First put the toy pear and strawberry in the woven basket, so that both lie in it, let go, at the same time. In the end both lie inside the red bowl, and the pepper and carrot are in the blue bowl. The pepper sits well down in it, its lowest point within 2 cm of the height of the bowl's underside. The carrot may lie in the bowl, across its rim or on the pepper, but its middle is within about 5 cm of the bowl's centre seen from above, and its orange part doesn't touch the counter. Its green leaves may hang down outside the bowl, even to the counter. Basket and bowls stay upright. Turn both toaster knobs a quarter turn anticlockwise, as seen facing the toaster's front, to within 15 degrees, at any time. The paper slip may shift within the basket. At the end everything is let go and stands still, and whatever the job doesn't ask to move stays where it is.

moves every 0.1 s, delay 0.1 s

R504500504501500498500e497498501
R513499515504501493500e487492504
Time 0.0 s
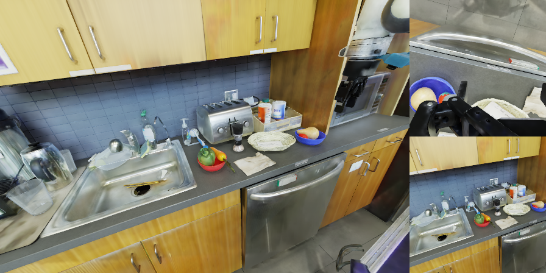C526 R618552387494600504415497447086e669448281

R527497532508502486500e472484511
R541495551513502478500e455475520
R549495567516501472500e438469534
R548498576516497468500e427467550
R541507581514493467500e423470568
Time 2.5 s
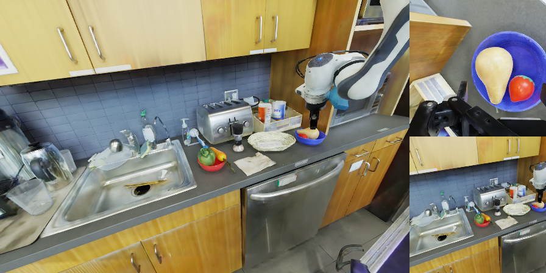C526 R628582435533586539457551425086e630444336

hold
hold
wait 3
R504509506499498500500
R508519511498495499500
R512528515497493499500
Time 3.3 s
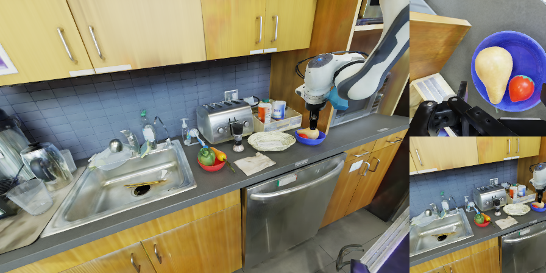C526 R628583436532586540458551425086e630444337

R515534518497492500500
R515535518497494500500
R514534518498497500500
R511530516
R508525515
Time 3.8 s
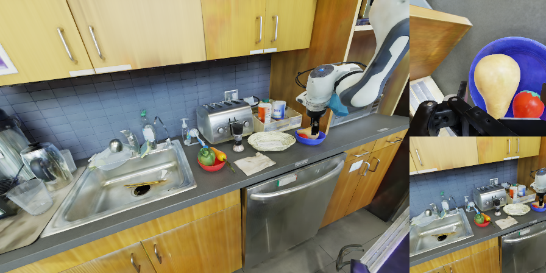C526 R633594440530587539464548420086e631450348

R506520513
R505512510
R505509509
R505507507
R505507507
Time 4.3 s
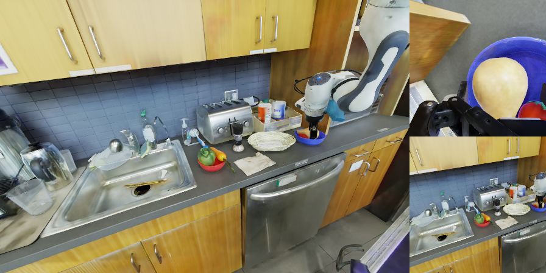C526 R634600444530587539464548420086e631455354

R505507506
R505508506
R505505505
R505504504
R505504503
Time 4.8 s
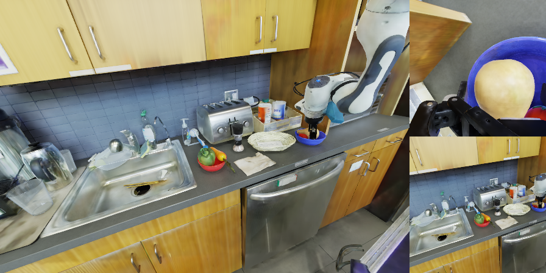C526 R635603445530587539464548420086e631457357

R504504502
R503502502
R503502501
R502501500
R502501500
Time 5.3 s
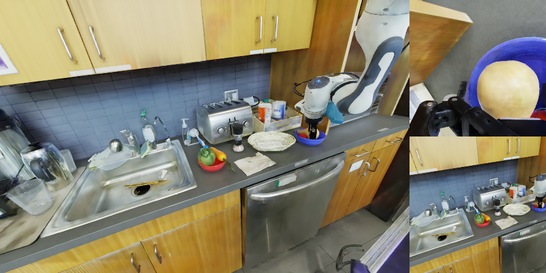C526 R635604446530587539464548420086e632458358

R502501500
R502500500
hold
hold
hold
R498499501
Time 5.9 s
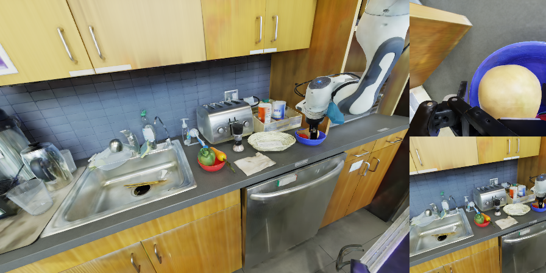C526 R636604446530587539463548420086e632458358

hold
hold
hold
hold
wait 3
R501499500500500500460
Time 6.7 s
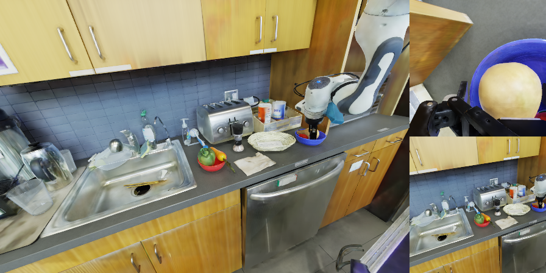C526 R636604446530587539464548420086e631458358

R501499500500500500460
R501499500500500500460
R500499499500500500460
R500500499500500500460
R500500498500500500460
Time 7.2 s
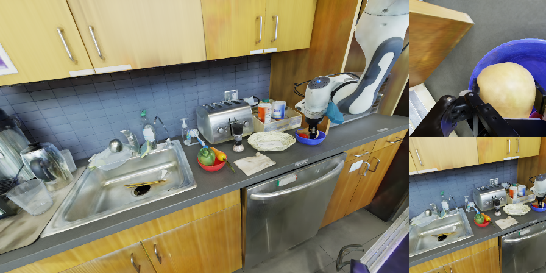C526 R636604446530587539464548420060e631458358

R500487498500500500460
R501473498500500500460
R495459497
R490448494
R479450487497505503490
